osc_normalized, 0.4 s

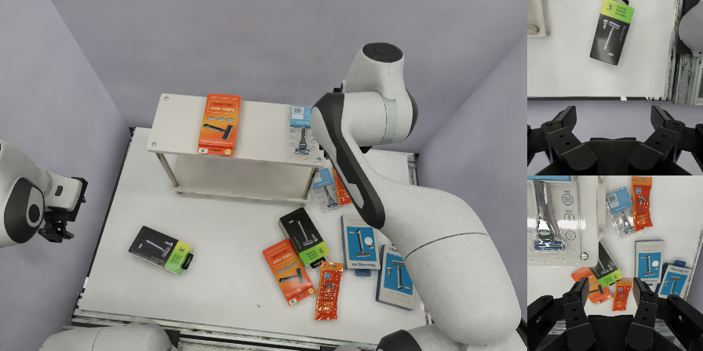R 510 -188 420, -7 0 -100, 2 -100 -1, 52. L 289 458 366, 0 0 -100, -100 -1 0, 85. Camera 69 -17 1177, 43 2 -90, 10 -100 2

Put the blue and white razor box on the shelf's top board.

[-0.254, -0.199, -0.133, -0.001, 0.033, 0.013, -0.22, 0.000, 0.000, 0.000, 0.000, 0.000, 0.000, -1.00]
